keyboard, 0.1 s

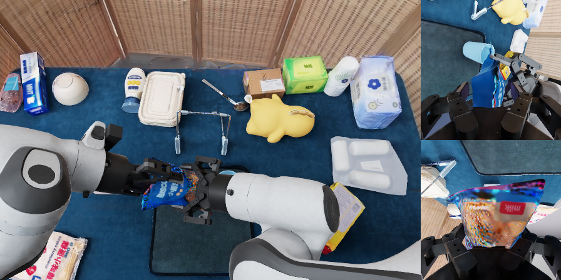R -59 631 142, -77 59 24, -18 16 -97, 79. L -84 598 139, 76 65 -2, 64 -75 16, 68. Camera 841, 1 93 38, 100 -1 0

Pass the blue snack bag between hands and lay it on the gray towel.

R> x1 L> x29
